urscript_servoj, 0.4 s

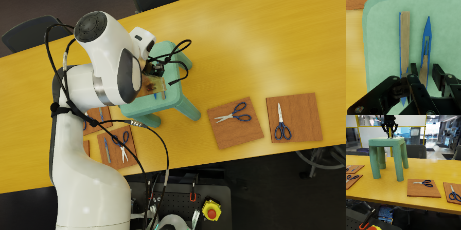R joints -13 17 18 -89 -6 106 -6, 651 26 341, 0 -1 -100, -20 98 -1, 23. Camera 452 -196 965, 11 22 -97, 3 -98 -22
servoj([-0.2208, 0.2933, 0.3102, -1.5453, -0.1077, 1.8441, -0.1067])
rq_move(183)

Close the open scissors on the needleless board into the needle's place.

servoj([-0.2969, 0.2329, 0.3014, -1.5165, -0.0791, 1.7581, -0.2620])
rq_move(51)
